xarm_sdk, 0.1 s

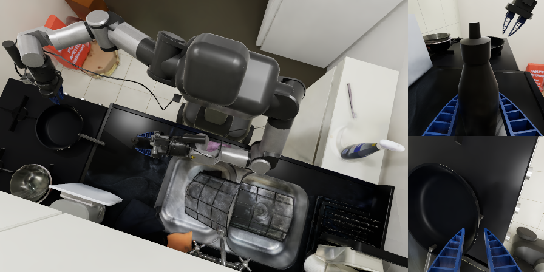R 204 -706 91, 40 -8 -91, -90 -19 -38, 29. L 279 -292 79, 19 -97 -16, -98 -19 0, 52. Camera 316 23 1099, -15 -5 -99, -30 95 0
right.set_servo_cartesian([203.6, -706.5, 90.6, -157.3, -8.3, -81.8])
right.set_gripper_position(242)
left.set_servo_cartesian([278.8, -292.1, 79.4, -178.6, -80.8, -80.3])
left.set_gripper_position(433)

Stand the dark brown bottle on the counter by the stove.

right.set_servo_cartesian([203.6, -706.5, 90.4, -157.3, -8.3, -81.8])
right.set_gripper_position(248)
left.set_servo_cartesian([278.8, -292.1, 79.3, -178.4, -80.8, -80.4])
left.set_gripper_position(762)
